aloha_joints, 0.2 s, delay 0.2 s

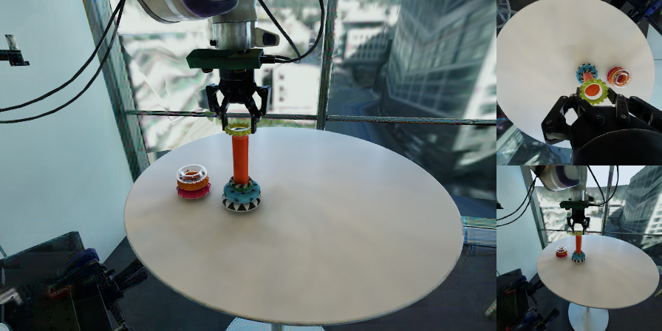R joints -12 7 15 -118 -2 125 -28, 568 32 209, 0 0 -100, -55 84 0, 66. Camera 223 -436 420, 55 69 -47, 78 -63 -3
[-0.205, 0.122, 0.261, -2.057, -0.029, 2.176, -0.484, 0.76]

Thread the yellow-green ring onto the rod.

[-0.194, 0.130, 0.250, -2.054, -0.035, 2.179, -0.480, 0.54]
